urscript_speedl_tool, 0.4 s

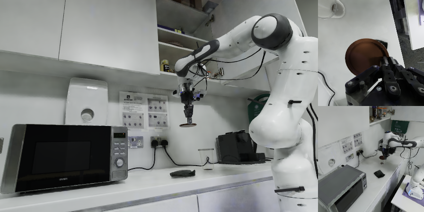R 177 -150 892, 0 100 0, 7 0 -100, 8. Camera 124, 1 -27 96, 100 5 0

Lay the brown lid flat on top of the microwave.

speedl(in_tool([-0.160, -0.046, -0.054, 0.02, 0.00, -0.50]), a=5)
rq_move(255)
